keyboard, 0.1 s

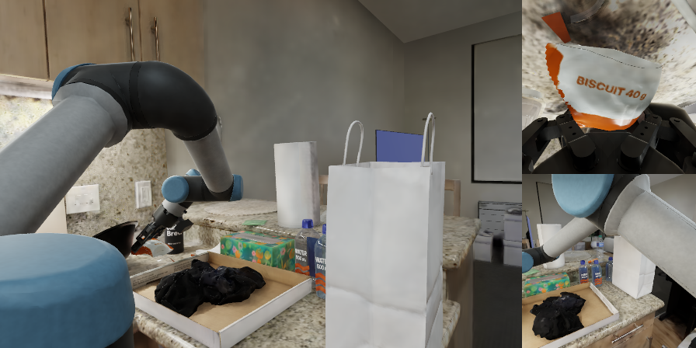R -398 285 1003, -67 74 -1, -8 -9 -99, 77. Camera 364, 0 6 100, 100 3 0

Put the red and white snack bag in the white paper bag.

> x1
